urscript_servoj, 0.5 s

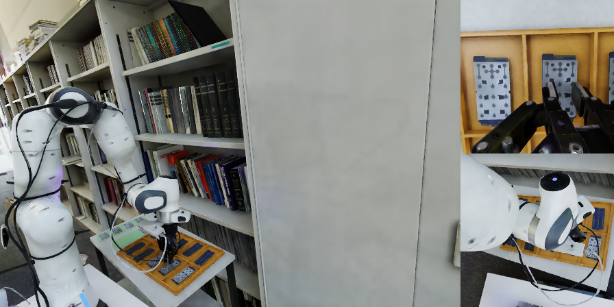R joints -10 10 -7 -158 3 157 -10, 311 -107 14, -21 3 -98, 16 99 0, 24. Camera -245 -837 643, 81 53 -25, 52 -84 -12
servoj([-0.1736, 0.1806, -0.1214, -2.7545, 0.0541, 2.7402, -0.1813])
rq_move(186)

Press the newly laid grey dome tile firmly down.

servoj([-0.1839, 0.2785, -0.1012, -2.7296, 0.0877, 2.8123, -0.1956])
rq_move(187)
